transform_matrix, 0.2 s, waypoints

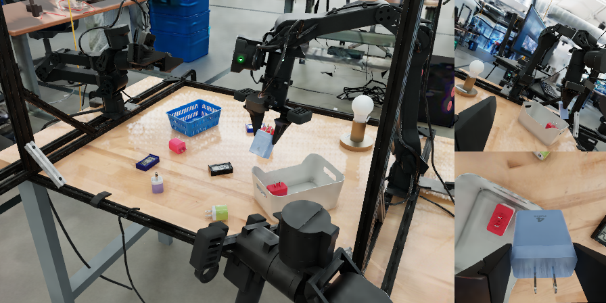R -161 -156 172, -15 9 -98, 20 98 6, 45. L 12 222 244, 3 -98 19, -89 6 45, 80. Camera -984 -504 647, 76 41 -50, 48 -88 0
right matrix: -0.968 0.199 -0.150 -0.161 0.187 0.978 0.089 -0.156 0.164 0.059 -0.985 0.172; gripper: 0.045
left matrix: 0.451 -0.892 0.033 0.012 0.184 0.057 -0.981 0.222 0.873 0.448 0.190 0.244; gripper: 0.080

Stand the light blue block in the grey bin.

right matrix: -0.967 0.196 0.162 -0.123 0.193 0.981 -0.035 -0.218 -0.166 -0.002 -0.986 0.144; gripper: 0.031
left matrix: 0.451 -0.892 0.033 0.012 0.184 0.057 -0.981 0.222 0.873 0.449 0.189 0.244
